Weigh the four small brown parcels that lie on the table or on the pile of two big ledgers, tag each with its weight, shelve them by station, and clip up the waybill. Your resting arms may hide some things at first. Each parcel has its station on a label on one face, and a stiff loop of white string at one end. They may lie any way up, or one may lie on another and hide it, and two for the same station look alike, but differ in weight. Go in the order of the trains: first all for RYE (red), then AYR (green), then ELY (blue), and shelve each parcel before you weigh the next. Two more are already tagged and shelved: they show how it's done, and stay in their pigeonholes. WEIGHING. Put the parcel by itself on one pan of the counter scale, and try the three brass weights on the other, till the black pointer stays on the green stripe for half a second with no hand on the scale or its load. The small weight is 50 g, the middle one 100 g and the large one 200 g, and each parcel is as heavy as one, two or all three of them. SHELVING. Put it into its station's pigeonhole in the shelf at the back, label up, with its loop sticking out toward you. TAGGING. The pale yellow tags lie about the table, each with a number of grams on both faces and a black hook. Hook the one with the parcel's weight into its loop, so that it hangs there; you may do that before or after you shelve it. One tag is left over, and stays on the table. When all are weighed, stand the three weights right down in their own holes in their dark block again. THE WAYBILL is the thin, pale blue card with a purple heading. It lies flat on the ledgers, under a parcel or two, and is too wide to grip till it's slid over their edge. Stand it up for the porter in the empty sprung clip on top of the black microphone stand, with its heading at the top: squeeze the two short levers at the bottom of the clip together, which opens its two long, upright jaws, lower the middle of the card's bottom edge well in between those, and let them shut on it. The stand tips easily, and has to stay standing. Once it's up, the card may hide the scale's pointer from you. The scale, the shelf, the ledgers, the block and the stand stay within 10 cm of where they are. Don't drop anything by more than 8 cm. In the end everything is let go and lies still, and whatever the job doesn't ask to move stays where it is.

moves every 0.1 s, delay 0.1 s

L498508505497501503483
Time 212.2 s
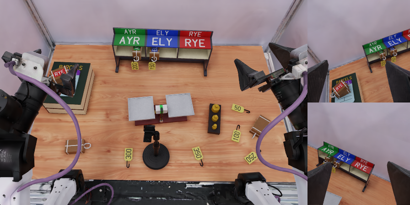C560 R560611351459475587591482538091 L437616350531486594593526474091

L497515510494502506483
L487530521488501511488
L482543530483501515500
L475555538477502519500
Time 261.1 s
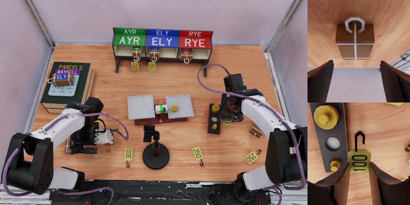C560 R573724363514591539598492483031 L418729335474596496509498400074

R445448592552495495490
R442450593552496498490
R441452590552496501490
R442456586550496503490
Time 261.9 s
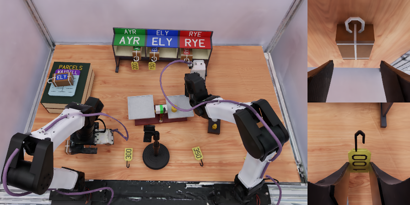C560 R541721403507542590600491496031 L418729335474596496509498400074

R459473566535497510490
R473473553526499509490
R483474542519500507490
R490468529515501506490
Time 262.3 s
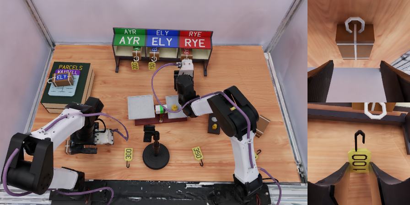C560 R531728419503525597600494498031 L418729335474596496509498400074

R492464522513500506490
R494466516512500505490
R495470514510500505490
R495471513510500505490
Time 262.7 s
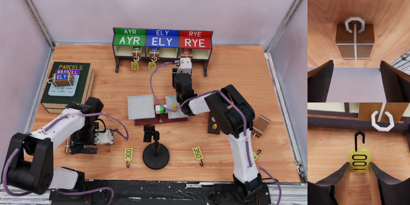C560 R530727422503521598600495498031 L418729335474596496509498400074

R496472513509500505490
R496475511508500504490
R497482508506500503490
R498491503503500501490
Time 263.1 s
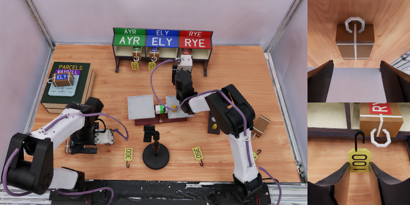C560 R529721424502515599600498498031 L418729335474596496509498400074

R499497500
hold
hold
hold
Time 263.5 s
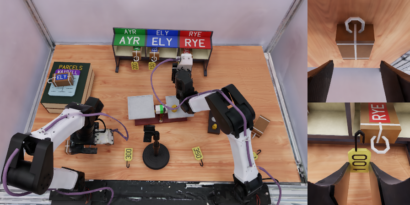C560 R528720425502513599600499498031 L418729335474596496509498400074

R500500499
hold
R503500500
R506500502499501500490
R509500503499502500490
R512500503
R512500504499503500490
R512500503
R508500502
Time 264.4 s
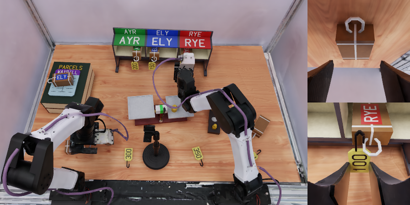C560 R531720426504513599600499496031 L418729335474596496509498400074

R505500501
R503500500
hold
R501502499500501500490
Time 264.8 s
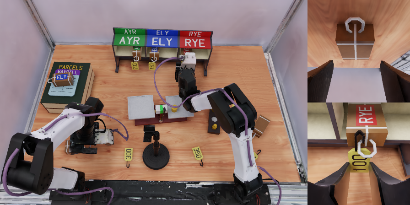C560 R533720427505513599600499495031 L418729335474596496509498400074

R501505499
R501510498
R501515497
R501514497
R502515496
R502513496
R502511496
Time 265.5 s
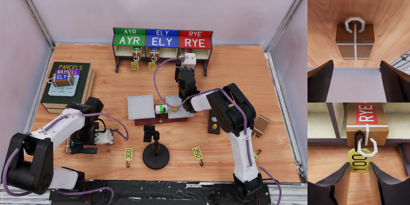C560 R533720427505512599600500495031 L418729335474596496509498400074

R502512496
R502512496
R502512496
R502510496
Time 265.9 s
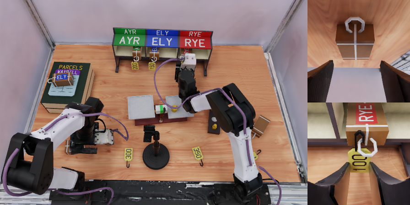C560 R533721427506512599600500494031 L418729335474596496509498400074

R502506497
R502502499
hold
hold
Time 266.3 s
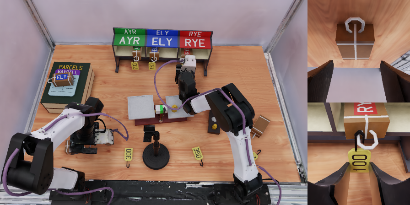C560 R533723426506513599600499494031 L418729335474596496509498400074

hold
R500500500499500500515 L499511505502501500500
R500500500499500500515 L499523511504501499500
R500500500499500500513 L497528505502501500500
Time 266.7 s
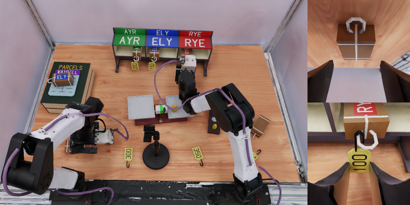C560 R534723426506513599600499494037 L419730336474596497509499400074

L494529496498500501500
R499499490 L495518495
R499498481 L496510496
R499487474 L497505498
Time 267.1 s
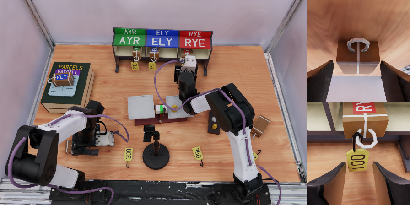C560 R534725425507514599600498493044 L418736336474596497509499400074

R496466474503499502500 L497504496
R492429483506499504500 L496504494
R493408491507499504500 L496504494
R497401494505499503500 L497504494498501501466
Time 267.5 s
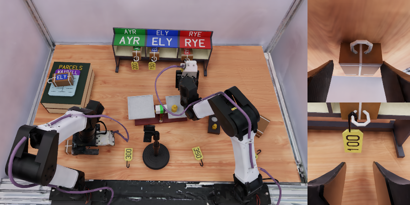C560 R535720417507516598600496493044 L418737336474597497509500400074

R499405494 L498502497499501500466
R499410493498498501500 L499501499499501500475
R499414491495498500500 L499500500500500500488
R504425484491497500500 L499500500500500500488
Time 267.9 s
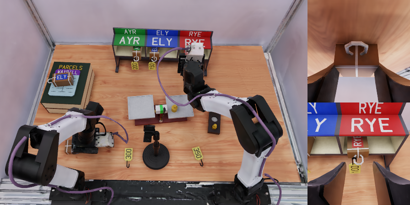C560 R535692417507511599600499493044 L417737335474596496509498400052

R507435478488496499500 L499500500500500500488
R508482478488495500500 L500494501
R506523480490495501500 L500488502
R506562484491496502500 L500482501
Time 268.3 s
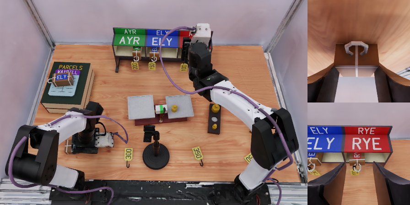C560 R536673413505516599600500495044 L417737336474596496508498400052

R505581488491497501500 L500476501
R502567493495497503500 L501477502
R498552499499497504500 L501481504
R497538500500498504500 L501487503
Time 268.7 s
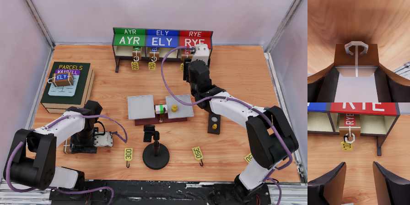C560 R540699407505529595600495497044 L417735335474597496508498400052

R498529500500498504500 L501489503
R497514502501498504500 L501489504
R497503503502498504500 L502489504
R496496504502499504500 L511485506503496496490
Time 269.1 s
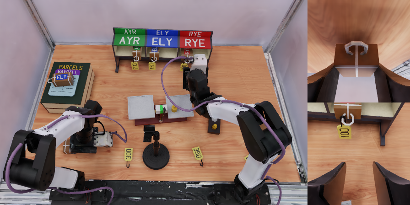C560 R541710406504532594600494497044 L417734335474596495508497400052

R496496503502499504500 L519483506505493492490
R497497503502499504500 L534477512510489484490
R497497503502499503500 L545474516513486478490
R497498502501499503500 L557468524518484470490
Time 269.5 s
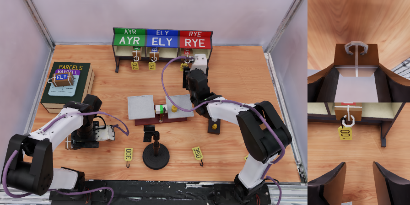C560 R540709406504531595600496497044 L422728338482598501514503401052

R498500501 L565464529520482465490
L568463532521483460490
L571462534521485456490
L573460539521489452490
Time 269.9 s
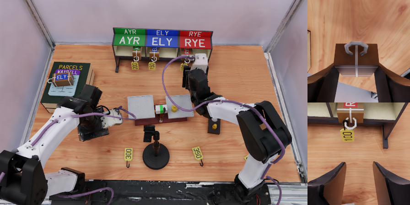C560 R540709406502531595600498498044 L436717345509598518532515406052

L576455544522492449490
L579449548523497447490
L581443550524501445490
L581443548523506445490
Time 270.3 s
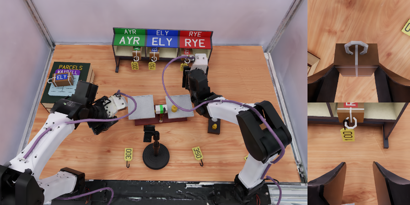C560 R540709406502531595600498498044 L453709352543583535547513412052

L580445545522511445490
L575454538519515450490
L571460535517518454490
L557473527514517464490
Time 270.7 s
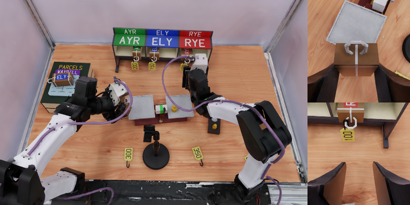C560 R540709406502531595600498498044 L471702363573554542548503412052

L546482520513516470490
L531492510511513479490
L521500503508510486490
L515495500508508490490
